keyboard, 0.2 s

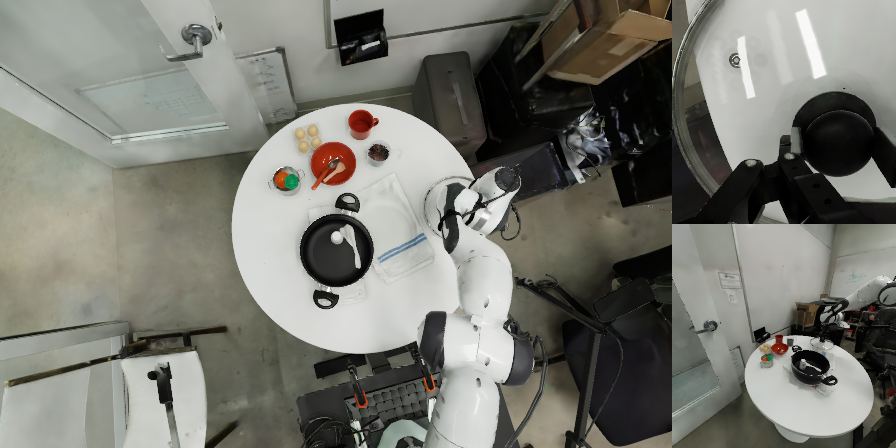R 428 1236 274, 0 100 0, -99 0 13, 51. Camera 1287, -1 99 17, 100 1 0

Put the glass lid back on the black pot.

> x40
